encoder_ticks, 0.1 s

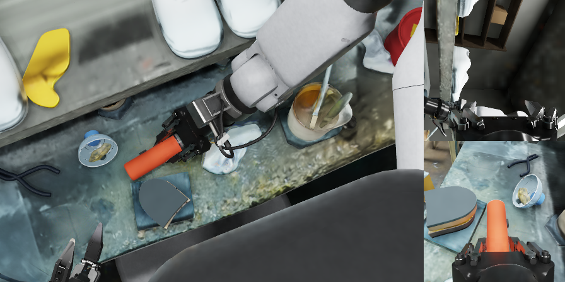R joints -140 -71 50 107 64 17 2, 318 21 19, -4 64 -76, 98 17 10, 37. L joints 134 -50 -35 -122 -102 19 63, 194 152 280, 72 -61 33, -18 29 94, 87. Camera 118 -4 1024, 18 -7 -98, -36 -93 0
460,1235,2614,3262,2781,2238,2069,37,3569,1479,1651,662,890,2266,2767,87

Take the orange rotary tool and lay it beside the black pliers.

460,1233,2617,3263,2785,2236,2070,23,3569,1479,1651,662,890,2266,2767,88
